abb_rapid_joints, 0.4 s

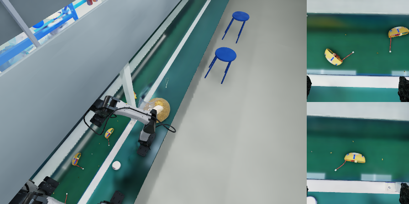R joints 16 78 100 -84 8 13, 278 -173 321, 49 -1 -87, 1 -100 1, 94. L joints 12 77 100 -85 6 11, 273 275 322, 48 1 -88, 0 -100 -2, 94. Camera -203 64 1147, 24 -49 -84, -90 -44 0
T_ROB_R: MoveAbsJ [15.9,77.9,99.9,-83.6,8.3,12.7], vmax, fine, tool0;
T_ROB_R: g_MoveTo 94.0;
T_ROB_L: MoveAbsJ [12.1,76.6,99.6,-84.6,5.5,10.8], vmax, fine, tool0;
T_ROB_L: g_MoveTo 94.0;

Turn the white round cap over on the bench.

T_ROB_L: MoveAbsJ [3.4,68.4,86.9,-80.0,2.4,4.8], vmax, fine, tool0;
